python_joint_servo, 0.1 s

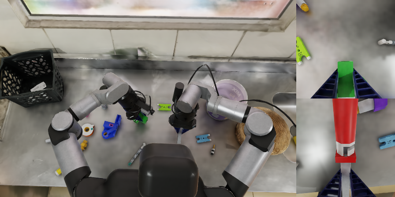R joints -105 -60 90 -102 -116 80 -21, 306 -132 100, -18 2 -98, -13 -99 0, 16. L joints -78 50 -61 -79 -70 -80 -15, 380 50 75, -26 -46 -85, -87 50 -1, 28. Camera 7 32 1181, 40 0 -92, 3 -100 1
right.servo_j([-1.827, -1.042, 1.563, -1.773, -2.020, 1.390, -0.370])
right.gripper.move(0.016)
left.servo_j([-1.369, 0.867, -1.066, -1.380, -1.222, -1.390, -0.258])
left.gripper.move(0.028)

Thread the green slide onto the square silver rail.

right.servo_j([-1.771, -1.070, 1.513, -1.844, -1.998, 1.327, -0.067])
right.gripper.move(0.000)
left.servo_j([-1.386, 0.846, -1.116, -1.187, -1.172, -1.412, -0.091])
left.gripper.move(0.000)
